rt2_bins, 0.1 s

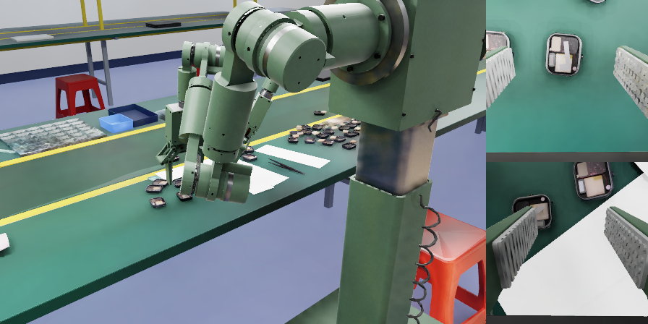R 433 139 53, 19 43 -88, 74 -65 -16, 54. L 419 313 63, 20 -5 -98, -16 -99 2, 76. Camera -527 918 584, 70 -60 -39, -65 -76 0

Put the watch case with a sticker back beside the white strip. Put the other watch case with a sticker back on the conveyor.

0 125 136 133 125 119 131 27 128 128 133 127 117 123 15
